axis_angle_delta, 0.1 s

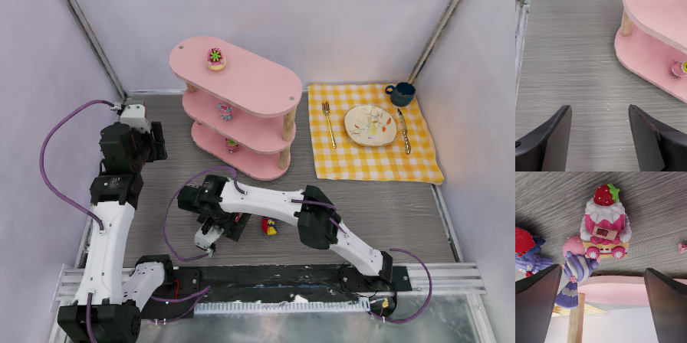R 196 103 75, 16 -8 -98, 48 88 0, 78. L 318 316 279, 92 2 -38, 1 -100 -3, 55. Camera -174 26 955, 50 0 -87, -1 -100 -1

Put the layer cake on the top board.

right position: 0.2 0.1 -0.2; rotation: 0.80 -0.24 -0.54 0.4; gripper: 7.7
left rotation: -0.90 -0.01 0.44 0.1; gripper: 5.5
